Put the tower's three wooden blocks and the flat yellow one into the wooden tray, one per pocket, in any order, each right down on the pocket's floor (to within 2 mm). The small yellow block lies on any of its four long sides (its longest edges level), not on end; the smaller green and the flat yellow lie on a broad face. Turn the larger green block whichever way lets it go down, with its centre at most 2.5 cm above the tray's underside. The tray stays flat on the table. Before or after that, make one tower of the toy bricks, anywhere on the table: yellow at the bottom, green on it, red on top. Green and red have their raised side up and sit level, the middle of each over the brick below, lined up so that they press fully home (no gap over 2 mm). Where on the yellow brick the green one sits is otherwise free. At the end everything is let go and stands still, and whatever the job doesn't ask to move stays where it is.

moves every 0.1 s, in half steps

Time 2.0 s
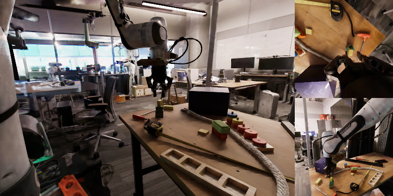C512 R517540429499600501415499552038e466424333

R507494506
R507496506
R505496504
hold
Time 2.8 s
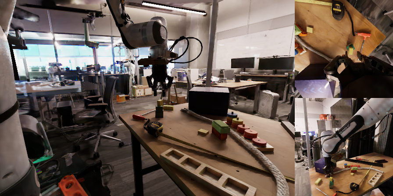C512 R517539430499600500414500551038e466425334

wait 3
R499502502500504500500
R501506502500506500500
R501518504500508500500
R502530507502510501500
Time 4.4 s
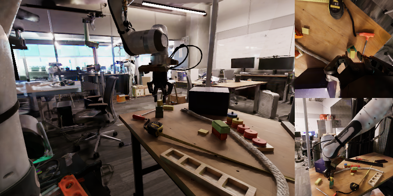C512 R518547430499600498415500553038e469427337

R502502509505504497500
R501502504503504497462
R499504502502504499462
R499504498500502500465
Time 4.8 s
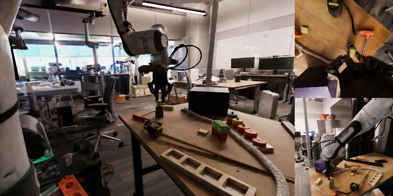C512 R518547432500600500416500555022e469427337

R497504495500500500474
R497502495500500500483
R497502495500500500485
R497502495500500500485
R497502495500500500485
R497502495
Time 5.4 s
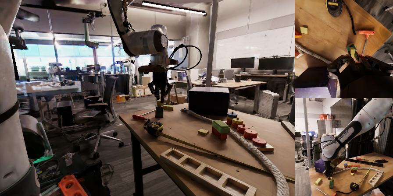C512 R518547432500600500416500555016e469427337

R497502495
R497502495
R497502495
R497502495
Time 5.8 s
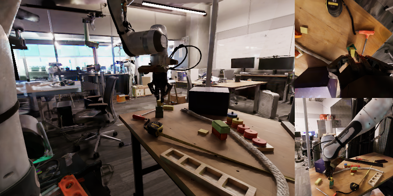C512 R518547431500600500416500555016e468427337

R499502496
R499502496
R499492496
R499482496
R498464491
R499448487
R505446462500502500490
R509452438500504500490
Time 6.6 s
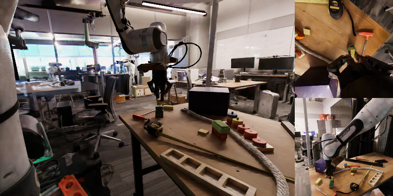C512 R518544429501600500417501555016e467425334

R512462393499508502490
R515470363501510502490
R515472338503510503490
R514472327506510502490
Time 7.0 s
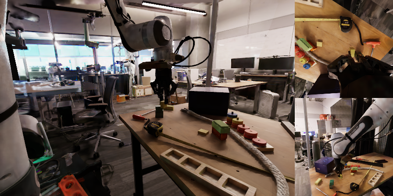C512 R521543408500600497420502560016e462420325

R512472320508510500490
R510470322508510500490
R509470324509510498490
R510470326509510498490
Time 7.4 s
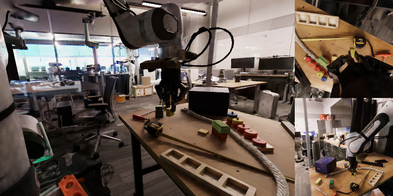C512 R524543379499600496425502566016e453414311

R512472329509510496490
R515472332509510496490
R518476337509510496490
R521480342509510496490
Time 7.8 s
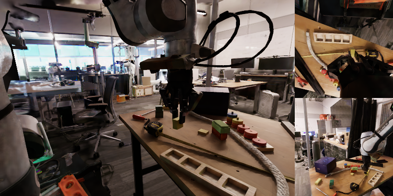C512 R525543351498600497430501572016e444412301

R522502367507508496490
R521524390506504493490
R520546429504500493490
R520558458504498495490
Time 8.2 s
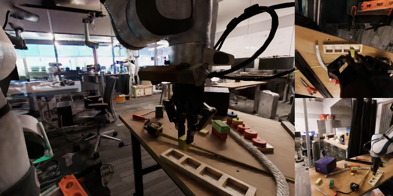C512 R525549334498600500434499575016e441412296

R523546484502496494490
R528530496
R531512501
R532498503
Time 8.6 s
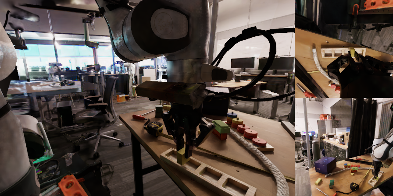C512 R524556333499600500434499575016e445412298

R532490503
R532486503
R532484503
R532484503
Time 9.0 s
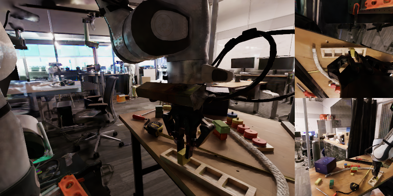C512 R525556333499600500433500575016e446412299

R530486503
R525488501
R515494500
R506500500
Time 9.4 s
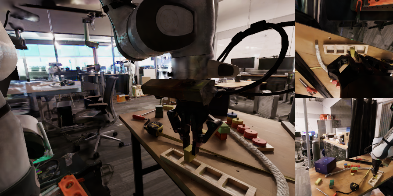C512 R529554333502600501432501574016e446412299

hold
R496504501
R496502501
hold
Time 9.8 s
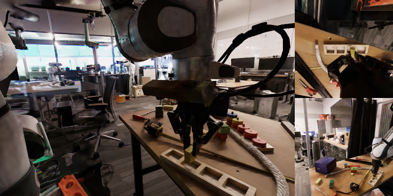C512 R529555333501600500432501574016e447412299

hold
R498498501
R498498501
hold
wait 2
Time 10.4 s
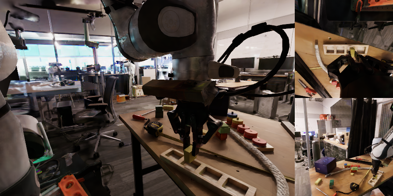C512 R529555333501600500432500573016e447412299

hold
R499502502501502502490
R501506502
R505514504
R507522506
R505524506
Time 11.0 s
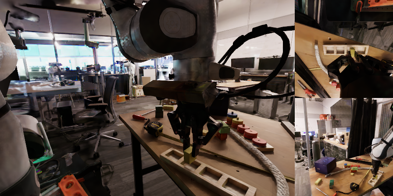C512 R528556333499600499432500573016e448412300

R507520506
R506516508
R508510509
R508508509505502497490
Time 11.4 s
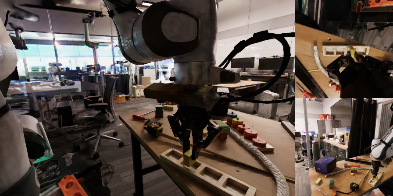C512 R528557332498600499432500573016e450413301

R508506509505502497490
R508506509505502497490
R504506507
R503506505
